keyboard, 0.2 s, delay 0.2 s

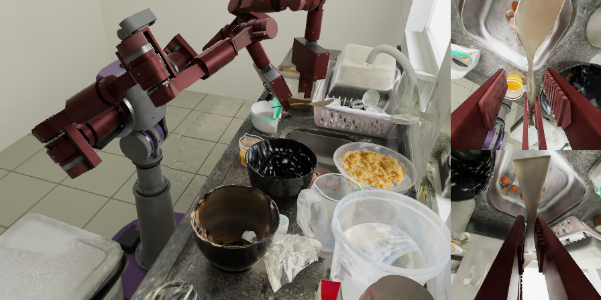R 203 561 1084, 48 87 13, -26 0 97, 8. L 265 521 1109, 0 100 0, 26 0 -97, 36. Camera 975, 0 56 83, 100 0 0

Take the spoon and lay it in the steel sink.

R> d5 r11 w3 x8
